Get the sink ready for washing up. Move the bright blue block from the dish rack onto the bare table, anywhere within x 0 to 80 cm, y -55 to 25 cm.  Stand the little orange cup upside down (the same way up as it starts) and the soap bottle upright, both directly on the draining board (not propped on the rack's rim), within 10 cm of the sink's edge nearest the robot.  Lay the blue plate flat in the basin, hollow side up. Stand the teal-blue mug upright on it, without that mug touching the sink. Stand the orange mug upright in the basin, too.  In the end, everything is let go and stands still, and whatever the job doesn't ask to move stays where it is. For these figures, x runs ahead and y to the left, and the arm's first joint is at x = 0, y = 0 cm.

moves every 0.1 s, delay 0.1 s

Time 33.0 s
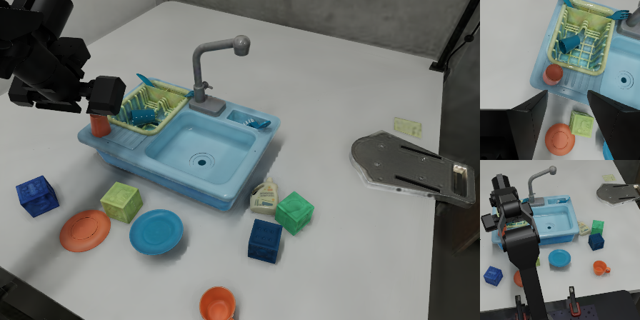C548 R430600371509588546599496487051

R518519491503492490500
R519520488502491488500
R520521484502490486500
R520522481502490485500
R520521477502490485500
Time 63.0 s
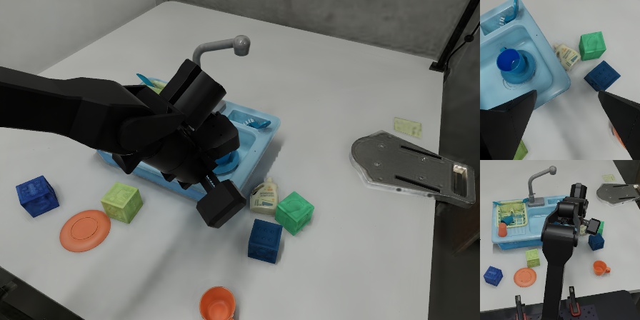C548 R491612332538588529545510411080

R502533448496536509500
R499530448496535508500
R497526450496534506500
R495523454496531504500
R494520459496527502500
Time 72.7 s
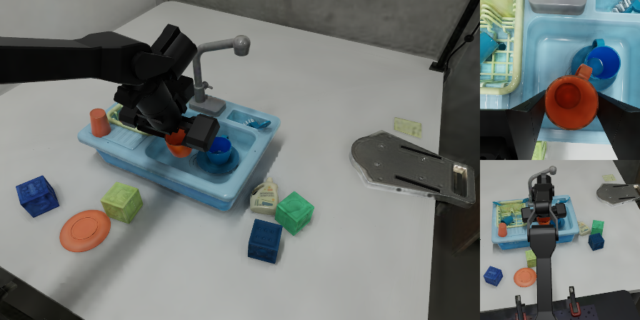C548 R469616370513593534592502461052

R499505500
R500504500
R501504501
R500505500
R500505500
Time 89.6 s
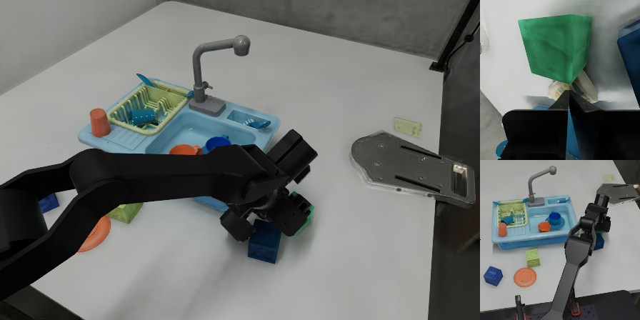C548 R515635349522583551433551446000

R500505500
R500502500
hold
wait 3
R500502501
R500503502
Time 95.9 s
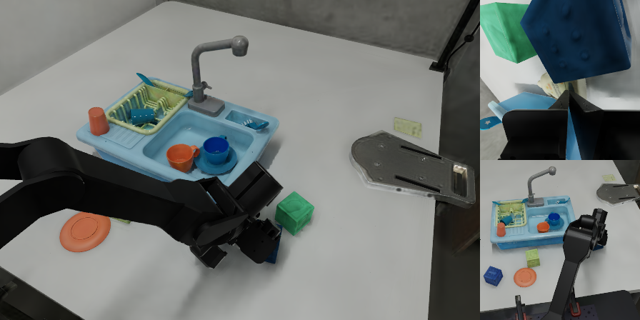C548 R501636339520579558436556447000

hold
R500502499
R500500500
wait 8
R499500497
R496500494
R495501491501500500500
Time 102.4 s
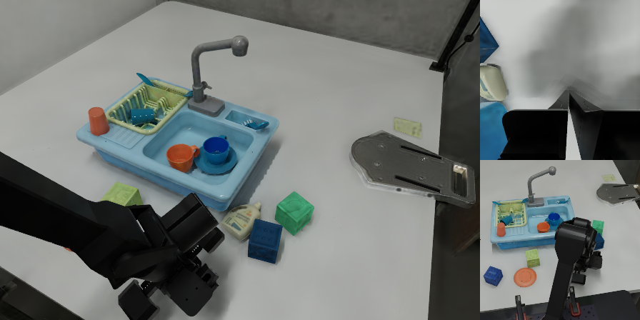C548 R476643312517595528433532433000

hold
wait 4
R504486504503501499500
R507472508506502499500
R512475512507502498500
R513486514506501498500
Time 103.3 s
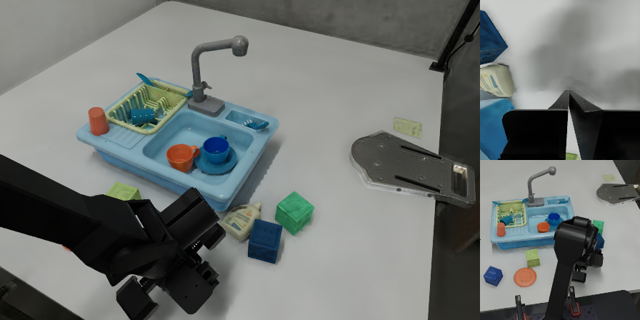C548 R478637314518593532432535435000

R512493512505500499500
R512493512505501499500
R512493512505501499500
R509495508503500499500
R509494509503500498500
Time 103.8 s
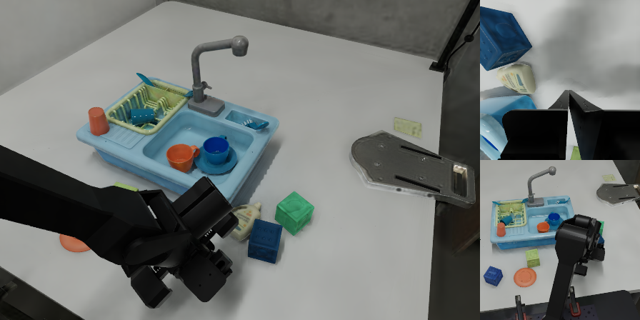C548 R483636319519591537431539439000

R510493511504501498500
R512492512505501499500
R511493513505500499500
R511493512505500499500
R509494509504500499500
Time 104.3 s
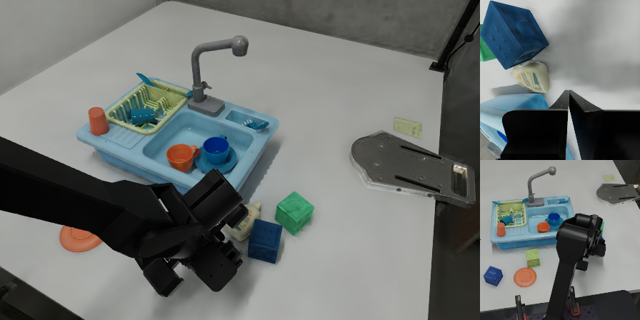C548 R487634323520588542431544442000

R509495509504500499500
R511495511504500499500
R513495513504501499500
R513495513505501499500
R511496512505500500500
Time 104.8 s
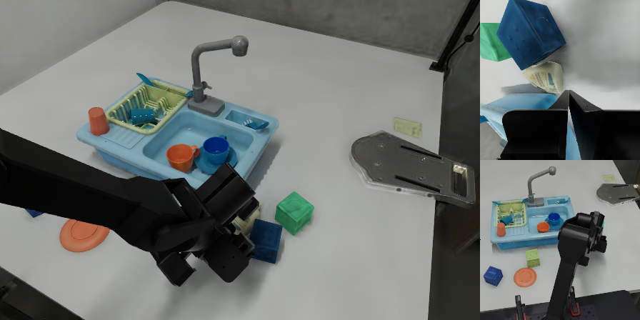C548 R491633327521586546431547445000

R511495511504500499500
R510495510504500499500
R506496506
R507496506
R508495507503500499500
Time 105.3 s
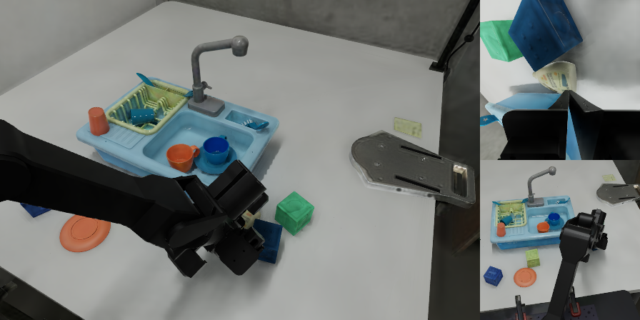C548 R495632332521584551431549447000

R508495508503500499500
R507496508503500500500
R506496507
R506496506503500499500
R505496505
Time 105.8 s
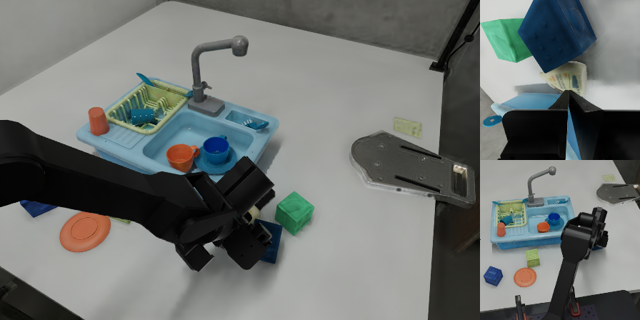C548 R498632334521582553431551449000

R505496505
R505496505502500500500
R505496505
R505496505
R505496505502500499500
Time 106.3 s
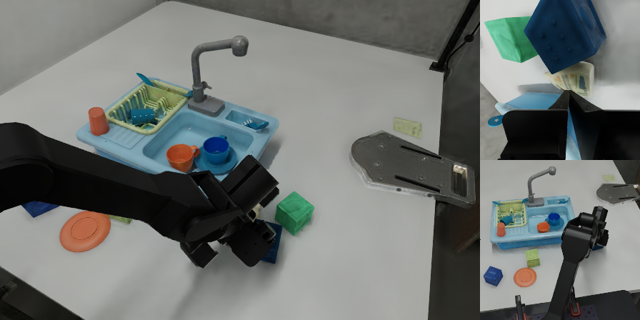C548 R499632336521581555430552450000

R505496505
R505496505502500499500
R505495505503500499500
R504497504
R504496505
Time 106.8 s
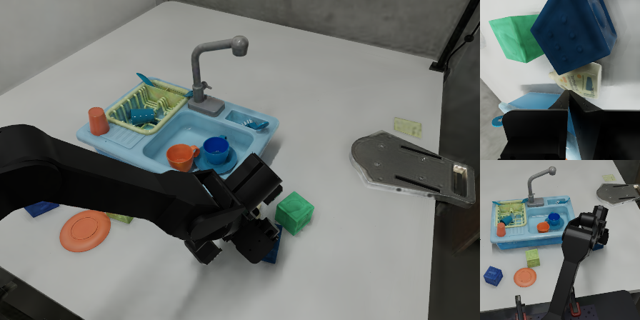C548 R501632338522579557431554452000

R504496503
R503496503
R501497502
R501497501
R501497501
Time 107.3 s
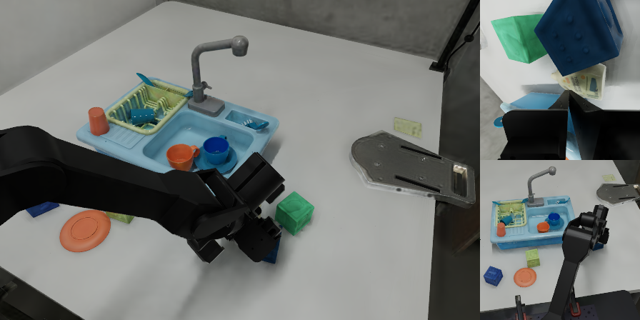C548 R502632338521579557431553452000

R501496502
R502497501
hold
hold
hold
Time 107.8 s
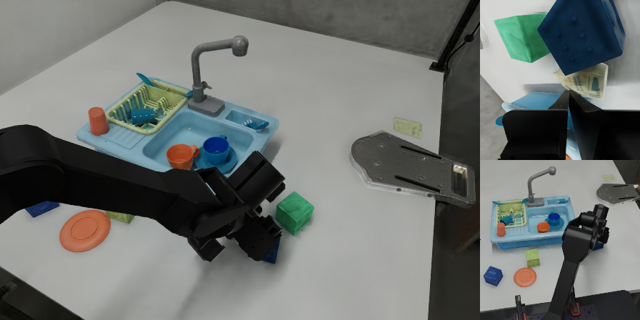C548 R502631339522579558431554452000

hold
R500502500
R501503501
R500505502
R500506501501500501500
R500505501
R500505502
R500505501
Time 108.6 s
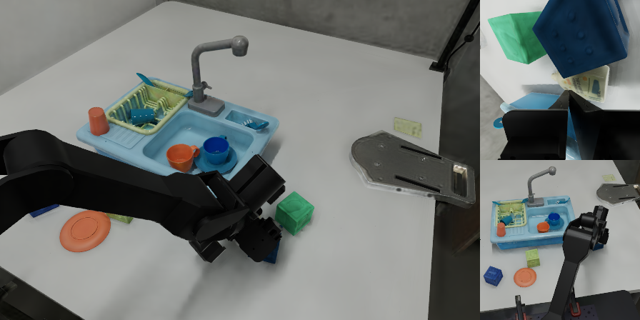C548 R503633339521578558431554453000

R500505502
R500506501
R501505502
R501504501
R500505500
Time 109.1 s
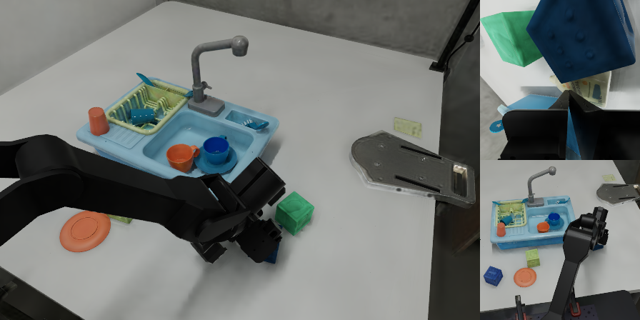C548 R503635340521578559431554453000

R500506500
R500506500
R500505500
R499506500
R498506500
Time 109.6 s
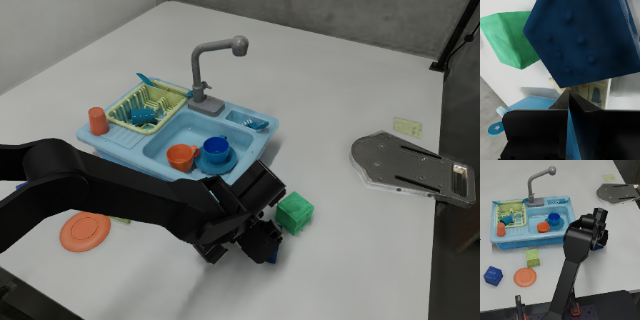C548 R503636341522578559431555453000

R500500500
R500500500500500500500
hold
R499503499
R498502500
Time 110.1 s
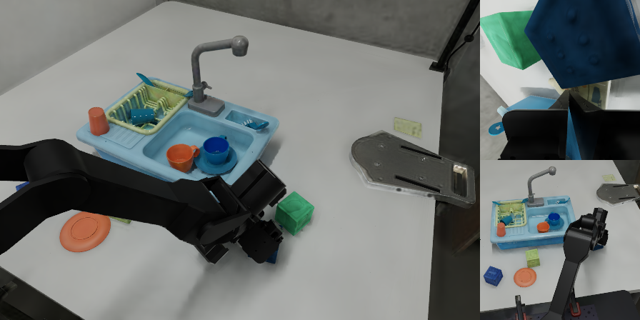C548 R504636341522577559431556453000

R499502499
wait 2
R500502500
R496503496
R494501493499500500500
R492502490
R491503490498500501500
R490503490
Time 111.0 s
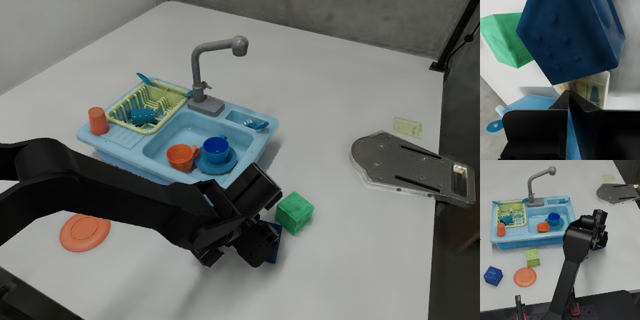C548 R501636338522578559431555453000

R491502491
R491503492
R491503492
R491503492
R491503492
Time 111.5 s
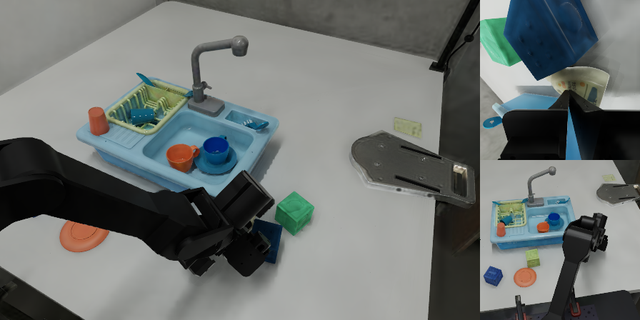C548 R497636334522578558431555453000

R493504494
R494504494
R494504494
R493503494
R494503494
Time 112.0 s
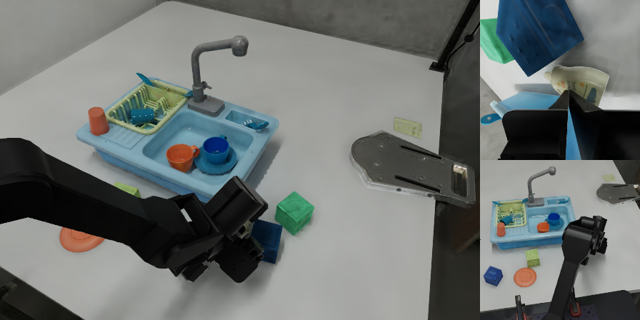C548 R495636332523578559431555453000

R495504495
R495504495
R495503495
R495503495
R495504495
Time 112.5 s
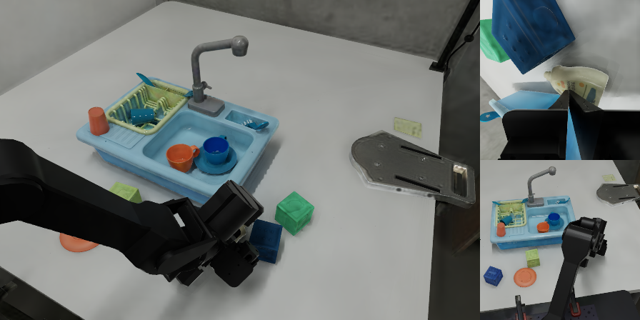C548 R493636331522578559431556453000

R496503496
R496504495
R495504495
R494503496
R494504496
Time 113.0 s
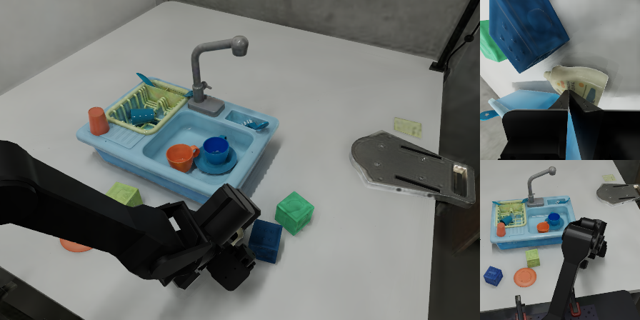C548 R492636329523577559431556453000

R495504495
R495504495
R496503496
R498503498
R498503498
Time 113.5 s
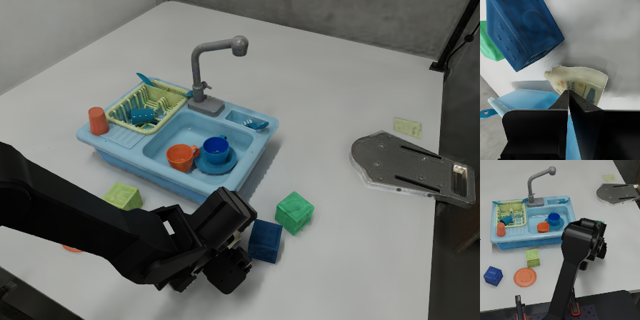C548 R491636328523577559432556453000

R499502499
R500500500500500500500
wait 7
R496501496499500501500
R493502492498500501500
R491503489496501501500
R490502490496500501500
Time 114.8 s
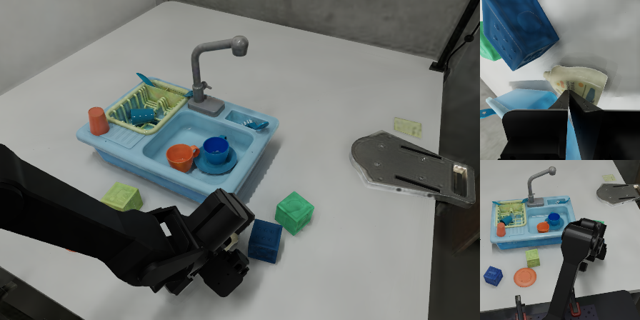C548 R489636326522579558431554452000

R490502489497500501500
R491502489497500501500
R491503489497501501500
R492502490497500501500
R494502493
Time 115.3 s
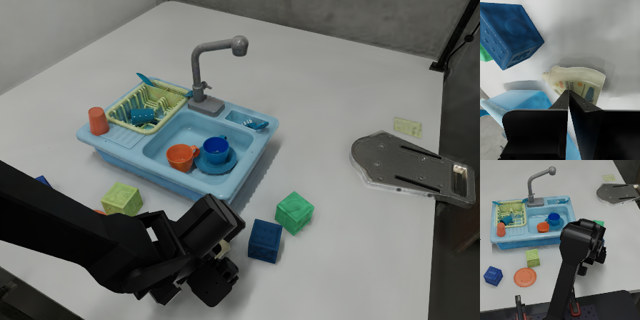C548 R485636322522581554430552450000

R494502493497500501500
R494502492497501501500
R494502493
R494503494498500501500
R494503494
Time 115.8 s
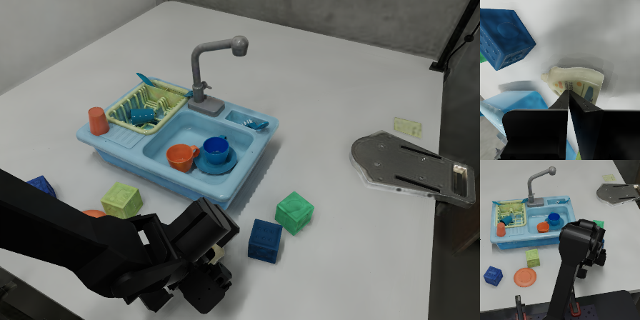C548 R483636319521583552430550449000

R494502493497500501500
R495502495
R496502495
R496501495499500501500
R496502494
